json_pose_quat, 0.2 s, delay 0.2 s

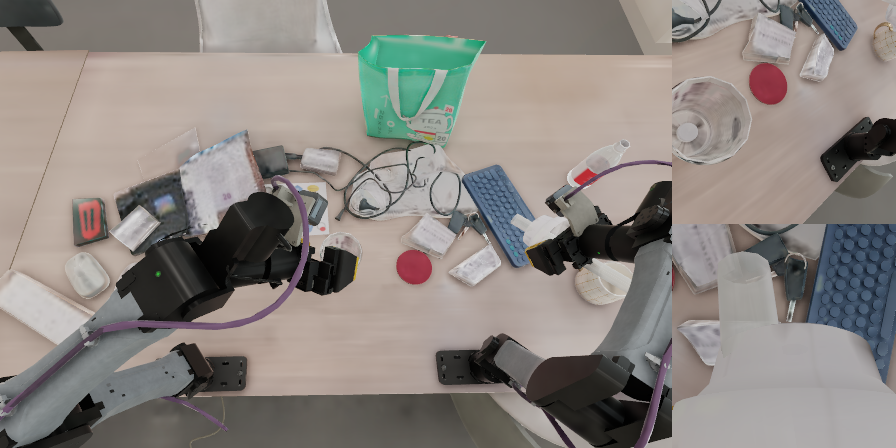R 227 -402 207, 41 22 -89, 54 -84 4, 90. L 173 28 307, 28 -67 -68, -45 -72 52, 93. Camera 4 21 850, 37 -2 -93, -3 -100 1
{"right": {"position": [0.227, -0.402, 0.207], "rotation": [0.047, -0.930, -0.281, -0.232], "gripper": 0.090}, "left": {"position": [0.173, 0.028, 0.307], "rotation": [0.332, 0.901, -0.170, 0.220], "gripper": 0.093}}

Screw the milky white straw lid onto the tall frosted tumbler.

{"right": {"position": [0.275, -0.268, 0.237], "rotation": [0.123, -0.770, -0.406, -0.477], "gripper": 0.080}, "left": {"position": [0.180, 0.013, 0.326], "rotation": [0.440, 0.874, -0.082, 0.189]}}
